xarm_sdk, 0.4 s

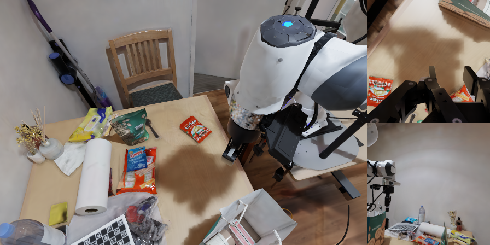R 475 210 325, 2 -1 -100, 76 65 1, 41. Camera 674 429 788, -17 -61 -77, -96 27 0
arm.set_servo_cartesian([474.6, 210.0, 324.6, 179.7, 1.2, 130.2])
arm.set_gripper_position(398)

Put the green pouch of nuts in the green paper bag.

arm.set_servo_cartesian([496.5, 158.0, 324.7, 180.3, -0.2, 139.4])
arm.set_gripper_position(577)
